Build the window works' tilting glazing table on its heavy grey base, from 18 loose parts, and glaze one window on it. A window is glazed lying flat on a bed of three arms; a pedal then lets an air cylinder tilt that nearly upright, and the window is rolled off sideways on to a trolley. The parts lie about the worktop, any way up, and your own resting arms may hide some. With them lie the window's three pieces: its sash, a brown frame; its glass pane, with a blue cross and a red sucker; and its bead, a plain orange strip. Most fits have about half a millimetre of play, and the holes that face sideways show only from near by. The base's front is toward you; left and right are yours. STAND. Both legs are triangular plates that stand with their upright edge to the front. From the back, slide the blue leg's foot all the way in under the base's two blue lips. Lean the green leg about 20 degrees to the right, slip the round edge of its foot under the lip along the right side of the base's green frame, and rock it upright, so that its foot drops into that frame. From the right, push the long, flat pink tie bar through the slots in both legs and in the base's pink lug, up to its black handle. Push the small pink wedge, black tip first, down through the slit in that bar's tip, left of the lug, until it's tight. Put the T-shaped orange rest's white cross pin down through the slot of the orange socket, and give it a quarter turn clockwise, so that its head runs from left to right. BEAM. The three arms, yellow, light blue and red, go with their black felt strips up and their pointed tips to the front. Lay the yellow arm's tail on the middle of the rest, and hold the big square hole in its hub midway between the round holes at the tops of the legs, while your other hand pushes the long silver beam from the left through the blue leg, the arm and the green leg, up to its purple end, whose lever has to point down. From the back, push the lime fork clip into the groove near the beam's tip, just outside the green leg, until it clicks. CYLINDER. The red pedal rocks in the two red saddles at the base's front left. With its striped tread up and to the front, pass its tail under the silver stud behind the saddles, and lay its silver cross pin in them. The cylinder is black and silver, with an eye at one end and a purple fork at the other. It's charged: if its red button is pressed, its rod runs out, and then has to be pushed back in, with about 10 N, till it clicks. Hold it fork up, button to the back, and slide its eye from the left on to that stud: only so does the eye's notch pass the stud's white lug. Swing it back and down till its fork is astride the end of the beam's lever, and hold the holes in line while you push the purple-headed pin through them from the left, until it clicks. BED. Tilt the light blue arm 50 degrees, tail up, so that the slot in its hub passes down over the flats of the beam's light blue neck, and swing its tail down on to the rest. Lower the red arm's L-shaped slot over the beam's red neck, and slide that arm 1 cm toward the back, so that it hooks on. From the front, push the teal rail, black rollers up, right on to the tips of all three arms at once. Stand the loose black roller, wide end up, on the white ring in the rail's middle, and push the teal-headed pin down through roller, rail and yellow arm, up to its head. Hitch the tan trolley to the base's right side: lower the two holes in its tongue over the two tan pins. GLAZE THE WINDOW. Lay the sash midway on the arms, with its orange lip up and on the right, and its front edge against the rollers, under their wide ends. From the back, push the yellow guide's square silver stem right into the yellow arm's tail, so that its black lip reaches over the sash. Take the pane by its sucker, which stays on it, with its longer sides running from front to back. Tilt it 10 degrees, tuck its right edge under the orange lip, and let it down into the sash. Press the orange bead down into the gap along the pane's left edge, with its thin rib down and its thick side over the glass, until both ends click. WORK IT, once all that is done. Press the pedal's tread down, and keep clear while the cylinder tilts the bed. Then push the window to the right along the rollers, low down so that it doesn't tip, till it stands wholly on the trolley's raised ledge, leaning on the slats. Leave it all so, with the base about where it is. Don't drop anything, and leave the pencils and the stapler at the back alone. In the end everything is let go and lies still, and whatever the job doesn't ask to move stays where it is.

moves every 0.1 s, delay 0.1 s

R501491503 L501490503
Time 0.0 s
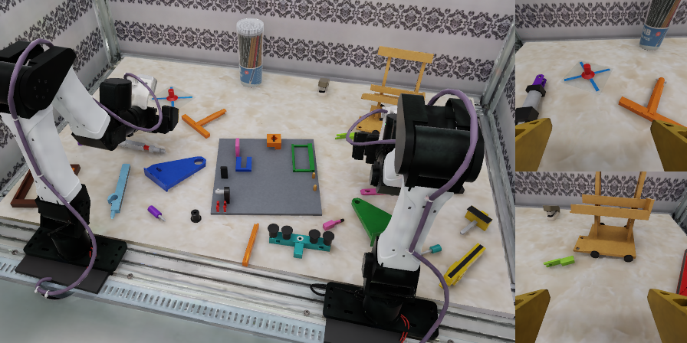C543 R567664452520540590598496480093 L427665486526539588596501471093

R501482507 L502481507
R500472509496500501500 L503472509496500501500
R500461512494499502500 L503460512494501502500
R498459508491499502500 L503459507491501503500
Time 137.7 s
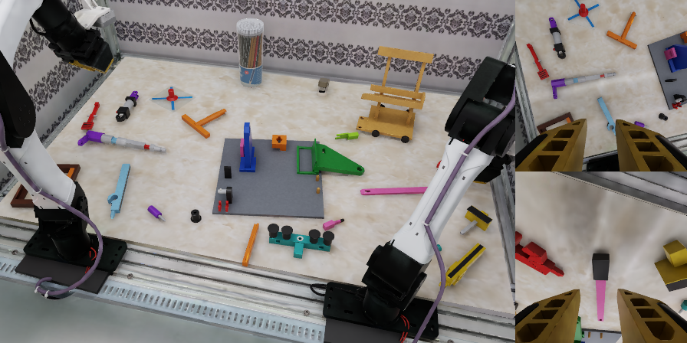C543 R608672431477597503503504400034 L410620455524591534591492459025

L486503482506500506500
L487506484505499506500
L486503487505498507500
L486500489506497507500
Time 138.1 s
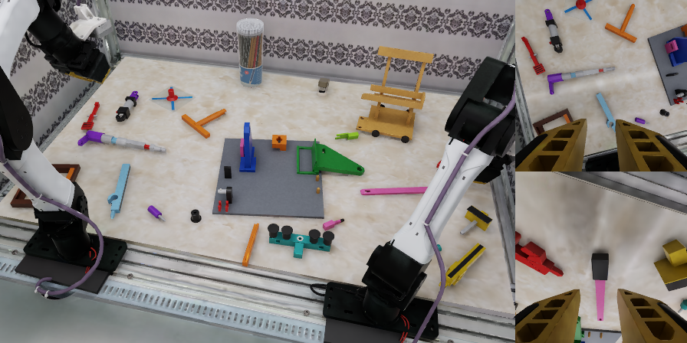C543 R608672430477597503503504400034 L410623452525591534590491458025

L486500489506497507500
L486500489505496507500
L486499489505496508500
L485500489505495508500
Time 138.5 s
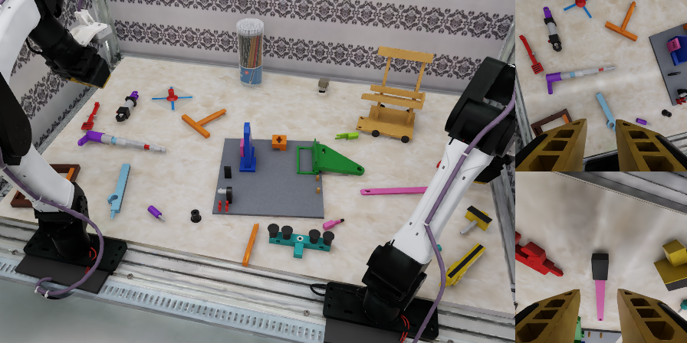C543 R608672430477597503503504400034 L410625452525591535590492458025

L485500489505495508500
L485497489505496508500
L485494491505496508500
L485494491504496508500
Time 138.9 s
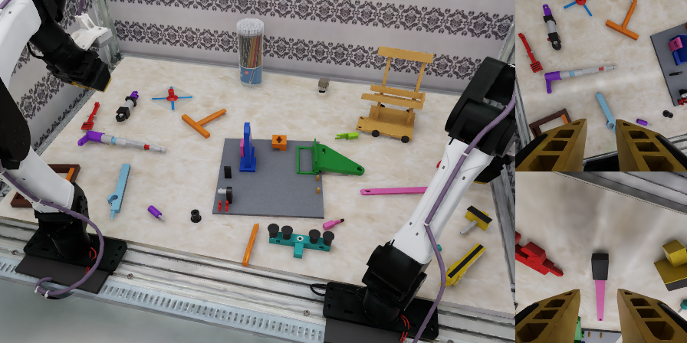C543 R608672430477597503503504400034 L410626451524591535591492458025

L485494491504496508500
L485494491504496508500
L486495492503497507500
L489498494502497505500
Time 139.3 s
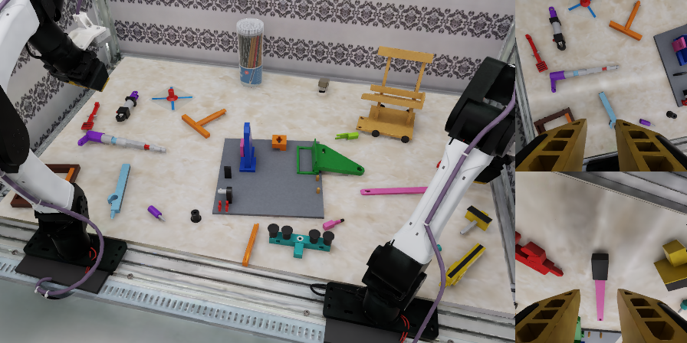C543 R608672430477597503503504400034 L408625450520590539591497459025

L493501496500498503500
L495503497
L497501498
L498501498
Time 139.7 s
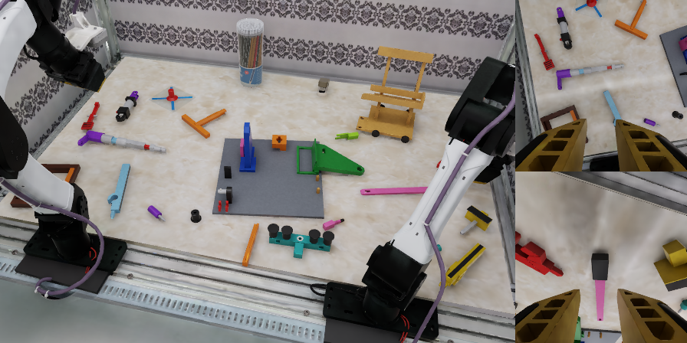C543 R608672430477597503503504400034 L407625449517590540592500461025

hold
hold
hold
hold
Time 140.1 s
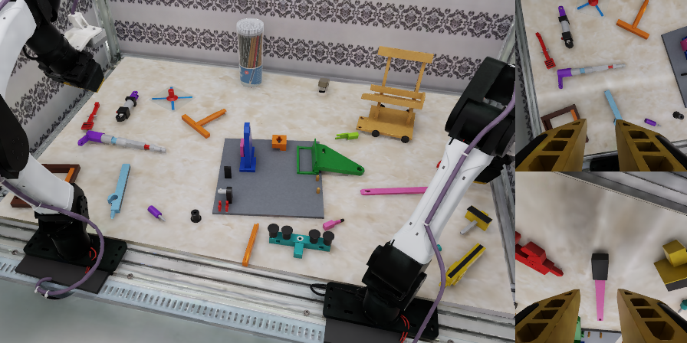C543 R608672430477597503503504400034 L406625449517590540592500461025

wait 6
R498505501499500500500
R497510502
R497515503498500499500
R498519504
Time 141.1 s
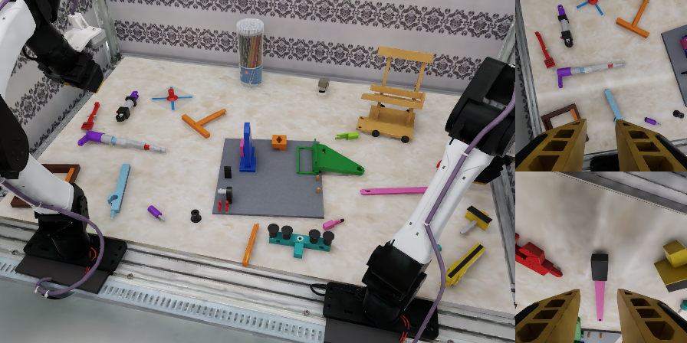C543 R608673430476597502503503400034 L406625449517590539592500461025

R498521503
R497521503
R497519504499501498500
R498517505
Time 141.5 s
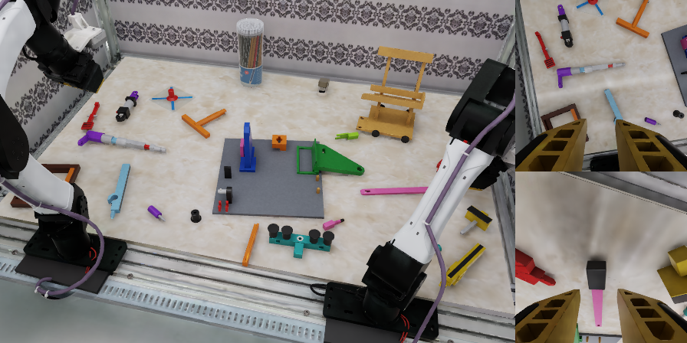C543 R607677430475597501503502400034 L406625449517590539592500461025

R498516505
R497515503
R497515503
R497514504
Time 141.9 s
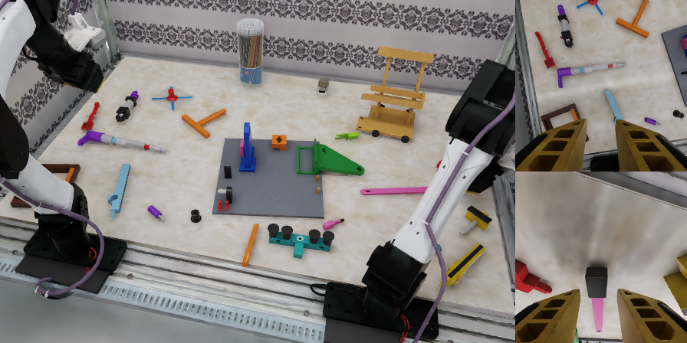C543 R607680430475597501503502400034 L406625449517590539592500461025

R497514504
R497514504
R498512503
R499510503
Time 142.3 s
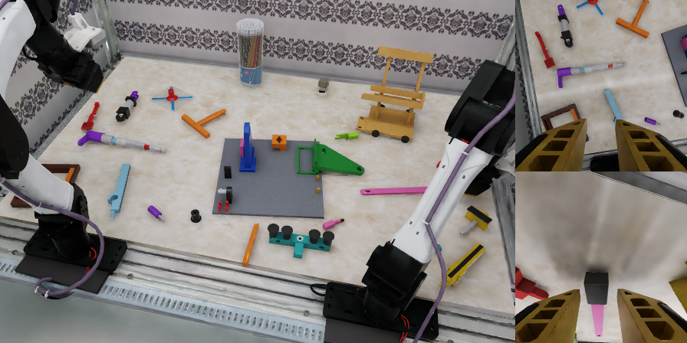C543 R606682430475597501503502400034 L406625449517590539592500461025

R499508503
R498507503
R498507502
R499506502
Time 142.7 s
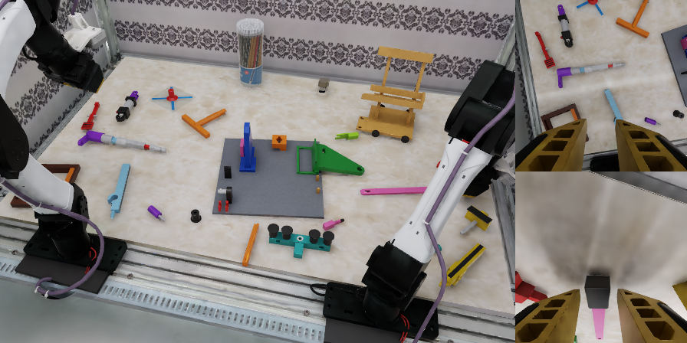C543 R606684431476597501503502400034 L406625449517590539592500461025

R501503501
R501502501
hold
hold
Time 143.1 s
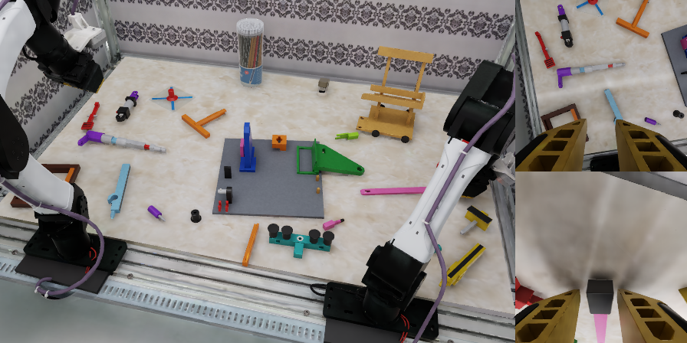C543 R606684431477597501502502400034 L406625449517590539592500461025

hold
R500500500499499501466
R500500499499499501466
R500500500500499501479
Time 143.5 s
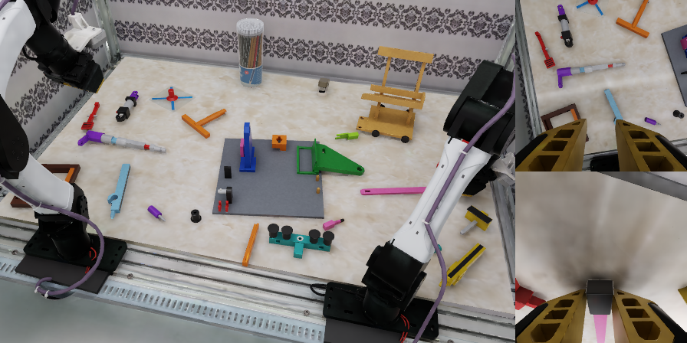C543 R606684431477597501502501400022 L406625449517590539592500461025

R499500500500499501479
R499500500500499501479
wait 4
R500489500
R500479500
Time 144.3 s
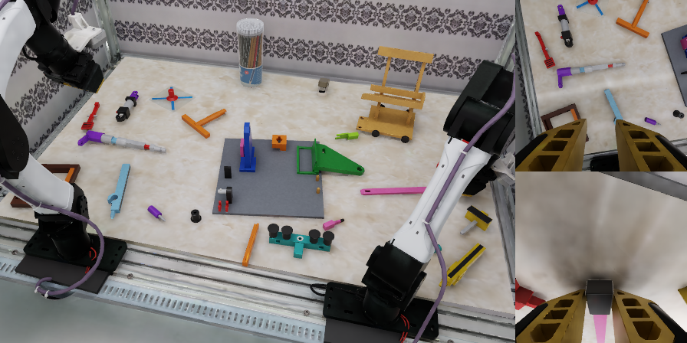C543 R606684431477597500502501400022 L406625449517590539592500461025

R499472500
R498467498
R493472503
R488477510500502500490
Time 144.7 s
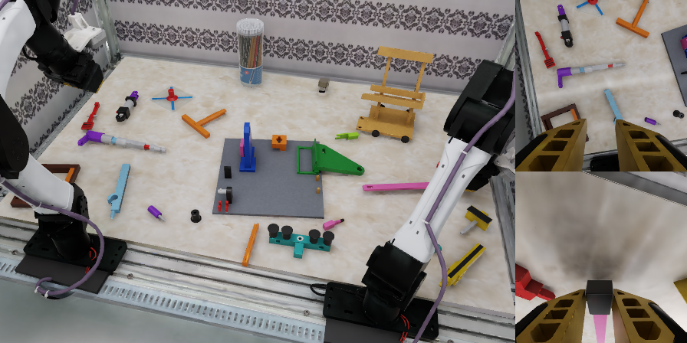C543 R607681432477597500503501400022 L406625449517590539592500461025

R481482522500504500490
R475486530500506500490
R477489527500508501490
R475493526499509502490
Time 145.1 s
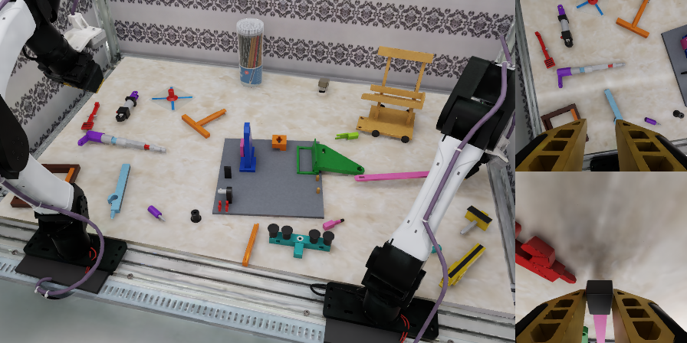C543 R601679441479598500504501400022 L406625449517590539592500461025

R474493527499510502490
R477492526500509502490
R475491526501508502490
R477490523501508503490
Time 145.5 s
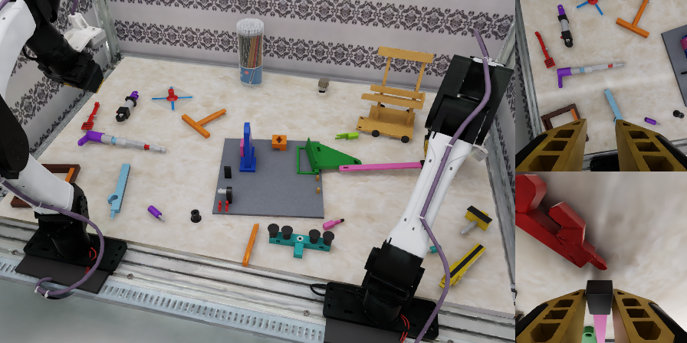C543 R593680449479598499501499400022 L406625449517590539592500461025

R481490518501507503490
R482490515501507503490
R483490512501506503490
R484489511501506503490
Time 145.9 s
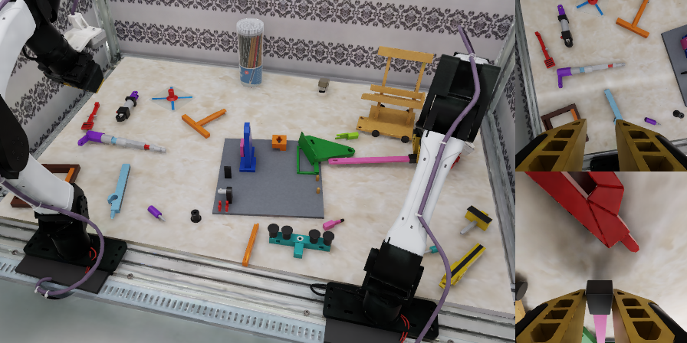C543 R589681453479598499499499400022 L406625449517590539592500461025

R485489510502506503490
R486489507502505503490
R486489506502505503490
R489489505502505503490
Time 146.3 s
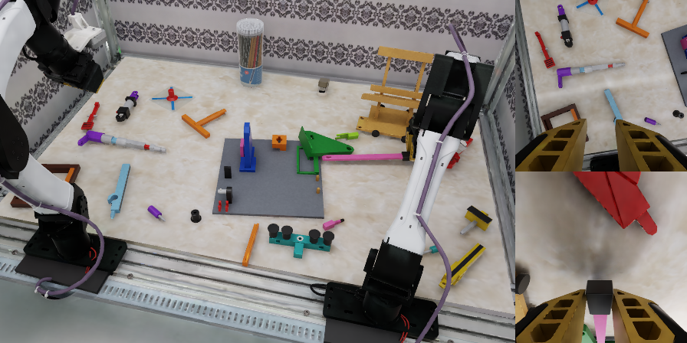C543 R586681455479598499498498400022 L406625449517590539592500461025

R488489504502504503490
R488489504502504503490
R489489503502504503490
R491489502502504502490
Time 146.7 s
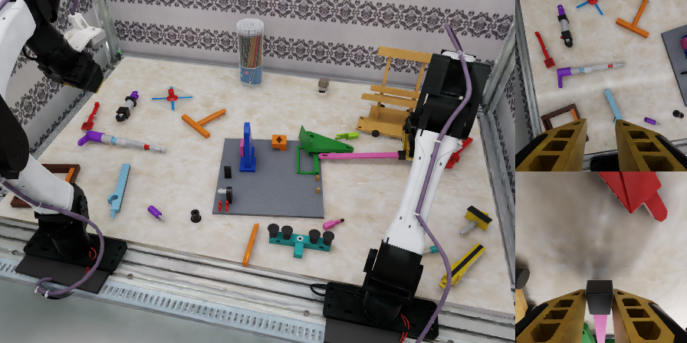C543 R584680456478598499498498400022 L406625449517590539592500461025

R491489502502503502490
R492489502502503502490
R492489502503503502490
R492489502503503502490
R492489502503503502490
R492488502503503502490
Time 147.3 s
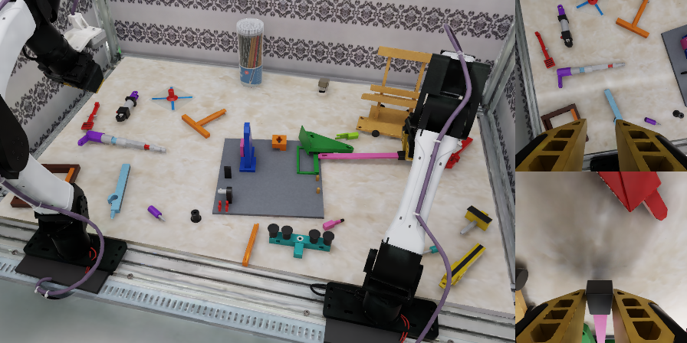C543 R584681456478598498496497400022 L406625449517590539592500461025

R492487503503502502490
R492487504503501502490
R493489505504501503490
R493491504503500503490
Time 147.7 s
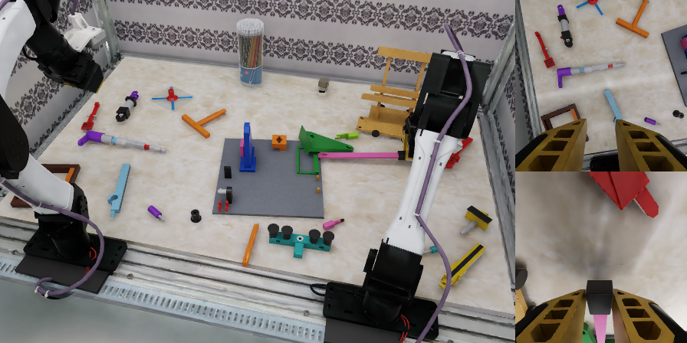C543 R584679456479598500494498400022 L406625449517590539592500461025

R494494503502500503490
R505499498
R512503494498501497490
R512503494498500496490
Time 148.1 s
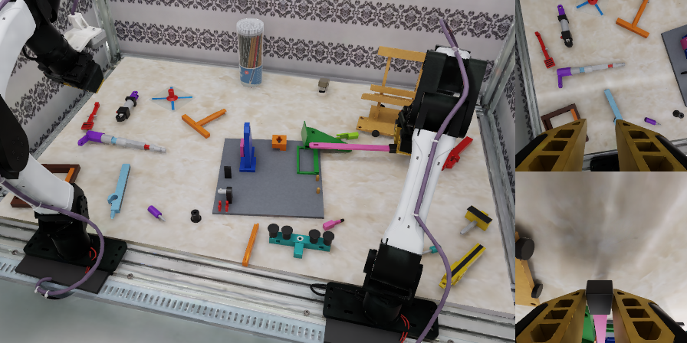C543 R578677458473596503495502400022 L406625449517590539592500461025

R512503495498500496490
R510503495498500497490
R507503496498499497490
R504502498
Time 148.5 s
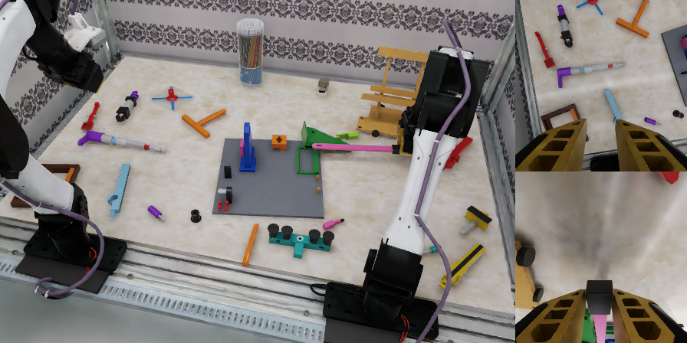C543 R581677457475597503494501400022 L406625449517590539592500461025

R501502499
hold
hold
hold
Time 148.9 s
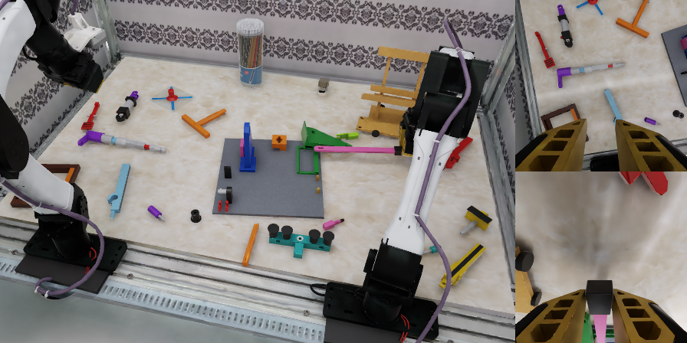C543 R581678456476597502495500400022 L406625449517590539592500461025

hold
hold
hold
R504497497
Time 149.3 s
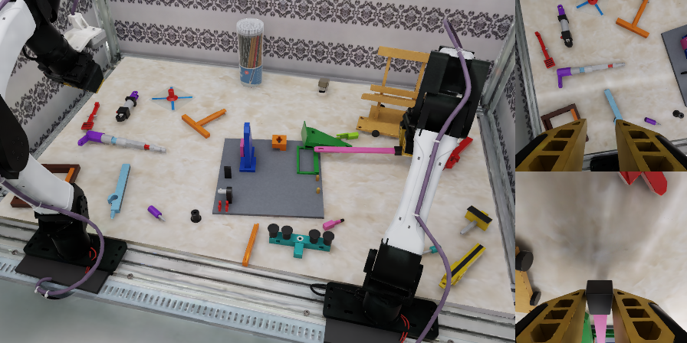C543 R581677456476597502495500400022 L406625449517590539592500461025

R509494492
R509490487
R511484483499500499490
R507475479
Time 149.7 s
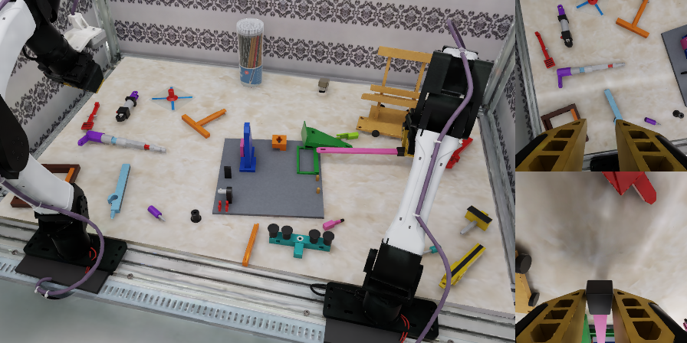C543 R584677454476597500495499400022 L406625449517590539592500461025

R503465476
R499458473
R498459470500500501490
R498465471
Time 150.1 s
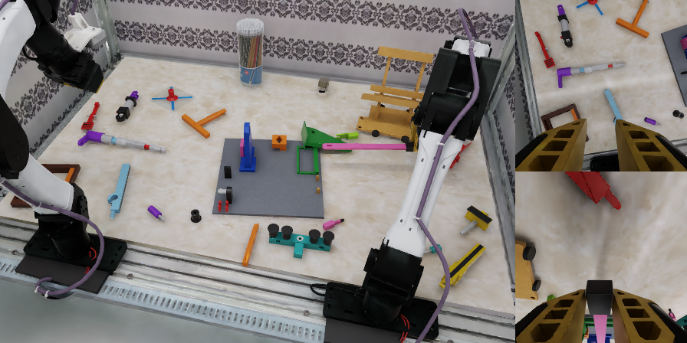C543 R585666449478597502496502400022 L406625449517590539592500461025

R498472473
R497477476
R497479480
R497479483
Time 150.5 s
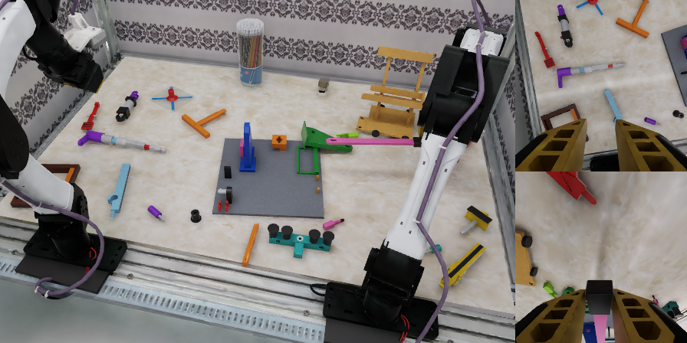C543 R585659443476597500496499400022 L406625449517590539592500461026

R498480486501501500490
R499481488
R499483490
R499487491
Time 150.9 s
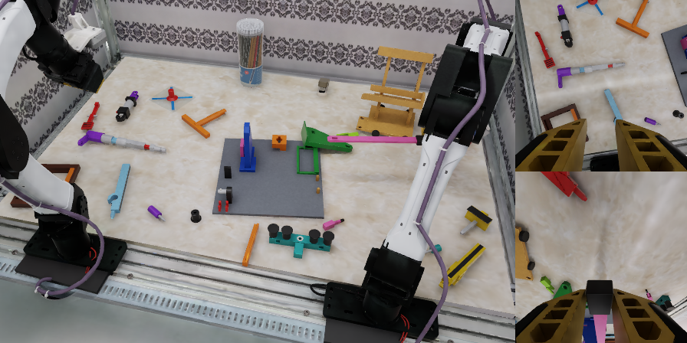C543 R585655441476597501495499400022 L406625449517590539592500461026

R499490493
R499492495
R500492496
R500492496
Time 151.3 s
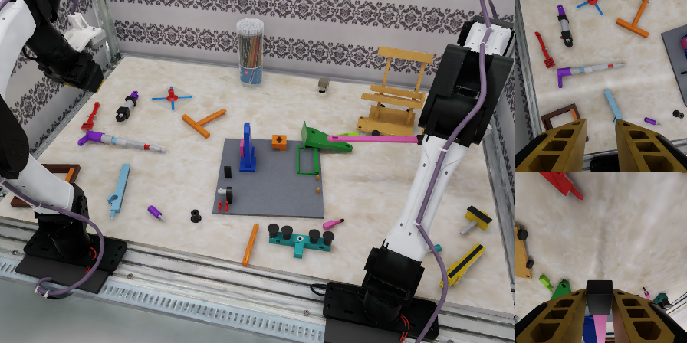C543 R585655440476597500495499400022 L406625449517590539592500461026

R500492496
R499493497
R499496497
R498501498
R499504499
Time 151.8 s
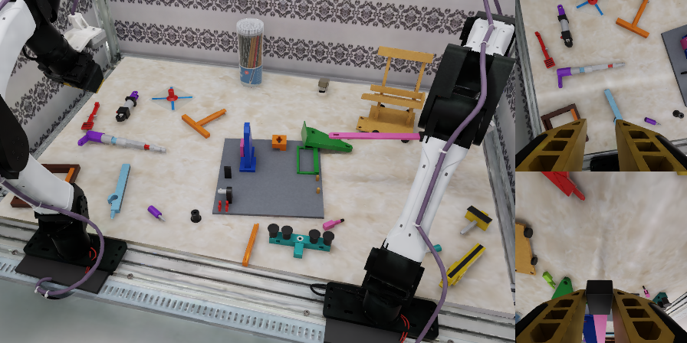C543 R585652439477597502495501400022 L406625449517590539592500461026

R499504499
R499503500
R500503500
R500502500
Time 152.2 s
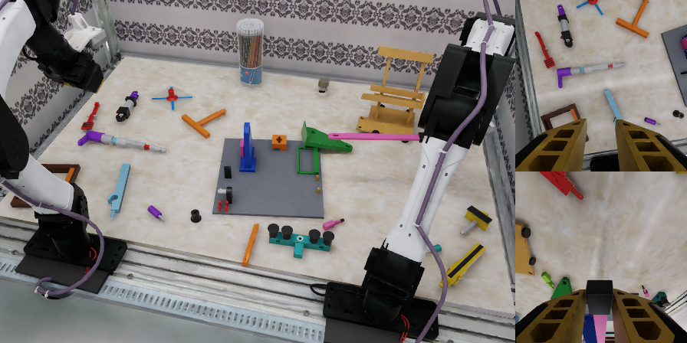C543 R585652439477597502495501400022 L406625449517590539592500461026

R500502500
R500502500
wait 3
R504510500
R508519499
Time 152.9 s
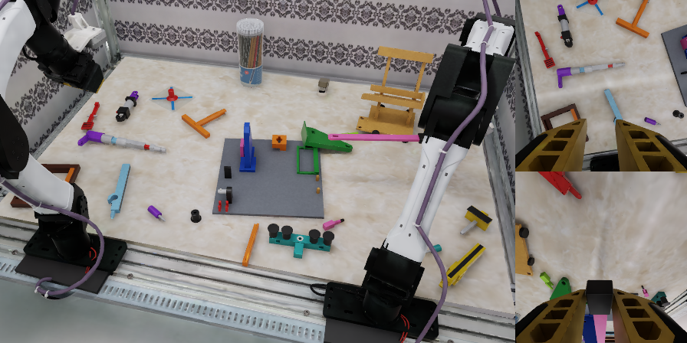C543 R585653438476597501495500400022 L406625449517590539592500461026

R514531499502500498490
R521538504505499496490
R520532508506499495490
R519530508507498494490
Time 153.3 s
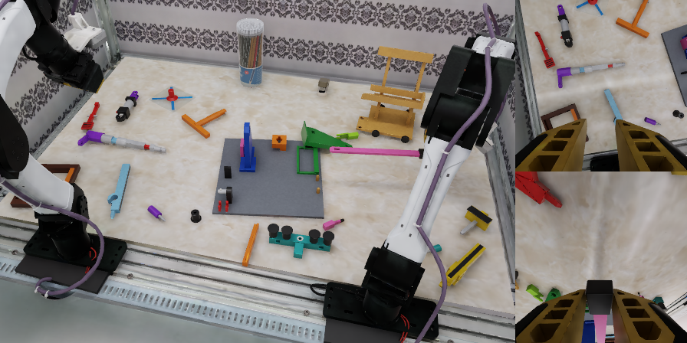C543 R587663434474597498493497400022 L406625449517590539592500461026

R518532505506498495490
R514527504504499496490
R514523503504499496490
R513522503504499496490
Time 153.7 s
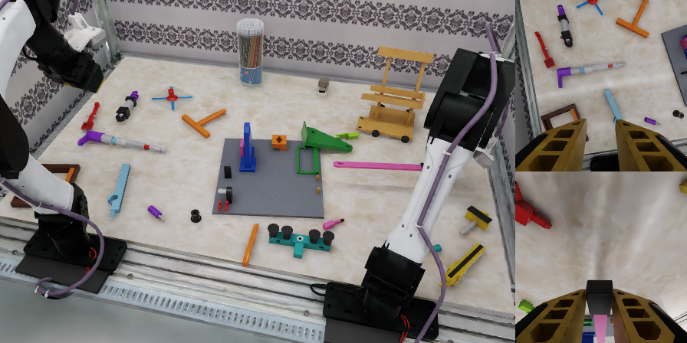C543 R590670433476597500493499400022 L406625449517590539592500461026

R509521501502499497490
R509519501502499497490
R509517503503499497490
R508516502502499497490
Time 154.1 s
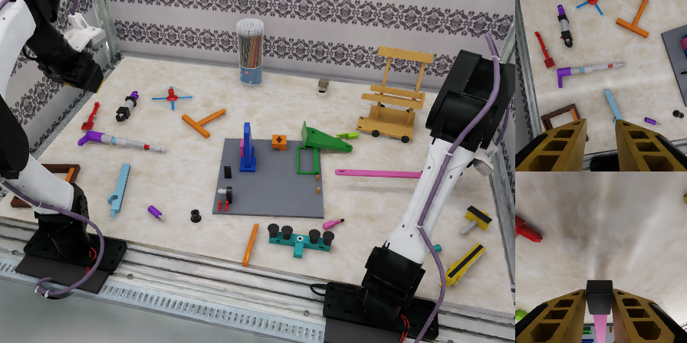C543 R590675431476597500493499400022 L406625449517590539592500461026

R508515501502499497490
R508513502502499497490
R508513502502499497490
R508513502502499497490
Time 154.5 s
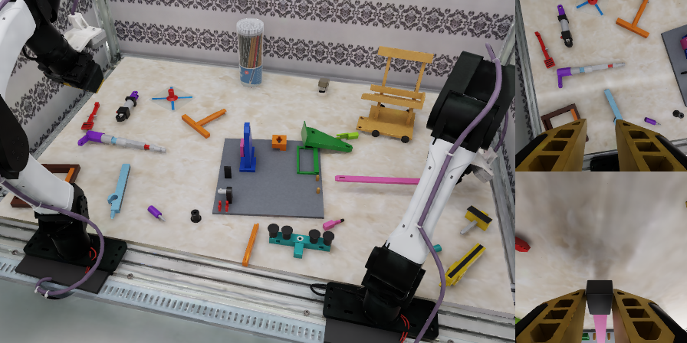C543 R591678429476597500493498400022 L406625449517590539592500461026

R508513501502499498490
R507511502
R507509504
R505507505
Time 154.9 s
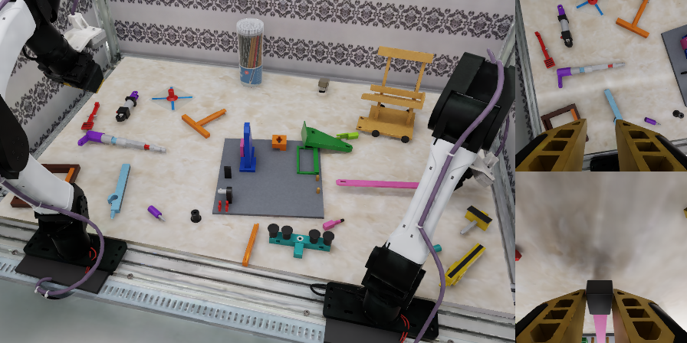C543 R591679428476597501493499400022 L406625449517590539592500461026

R504507505
R504507505
R504507505
R504506504
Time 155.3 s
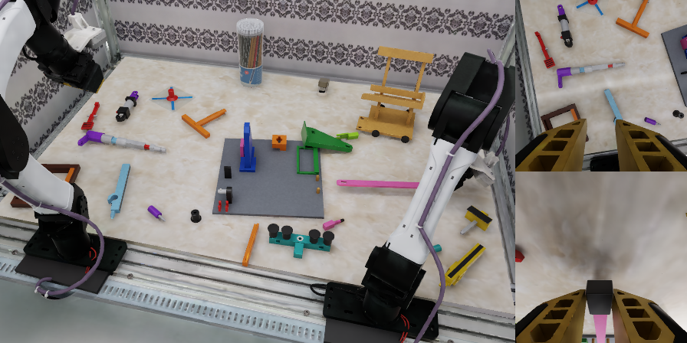C543 R592680429477597502493500400022 L406625449517590539592500461026

R502506502
R501505501
R500503500
hold
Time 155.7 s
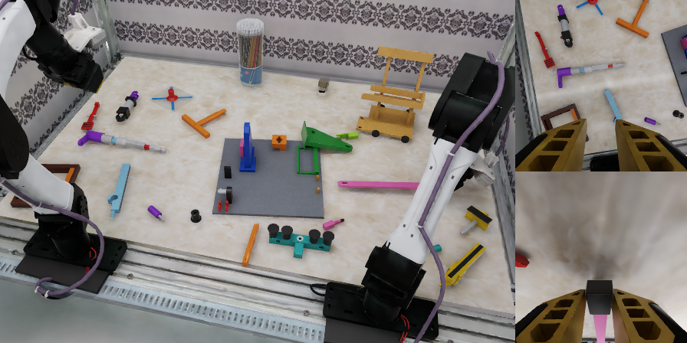C543 R593681430477597502494501400022 L406625449517590539592500461026

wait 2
R499503500
R500506499
R500508499
R499509500
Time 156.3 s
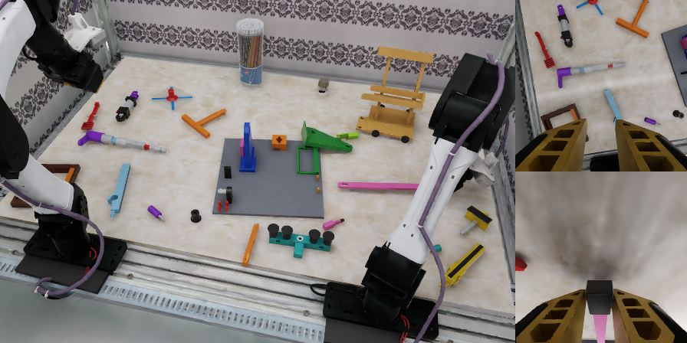C543 R593682430477597502494500400022 L406625449517590539592500461026

R499509501
R500507501
R501504501
hold
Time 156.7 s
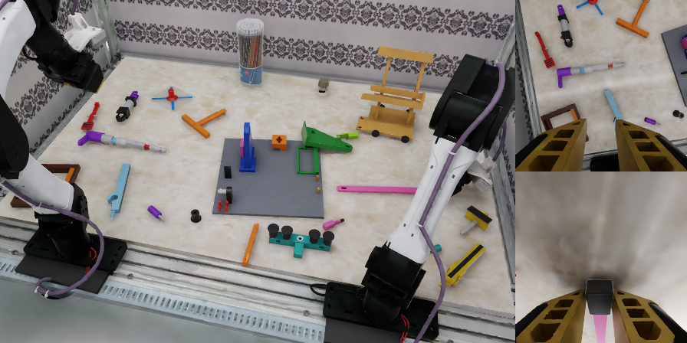C543 R593684429477597501494500400022 L406625449517590539592500461026

hold
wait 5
R501500500500500500514 L500491506501500500540
R502499500500500499514 L500482511503500500540
R501499500500500499512 L501470519506501500540
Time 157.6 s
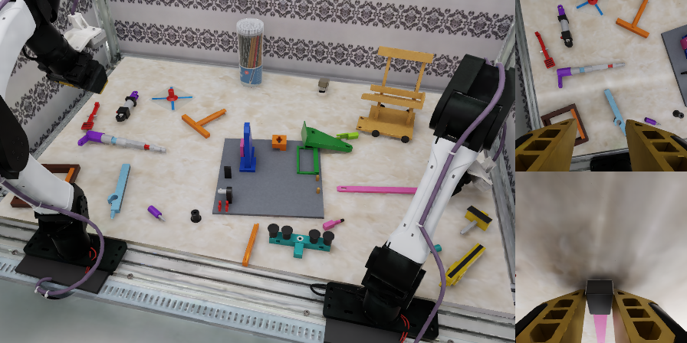C543 R593684430477597503494501400034 L406624450517590540592500461065

R500500497 L502463524507501500528
R500500497 L503467521506502500518
R501500497 L505469521505503499505
R501500496 L507469521505504499500
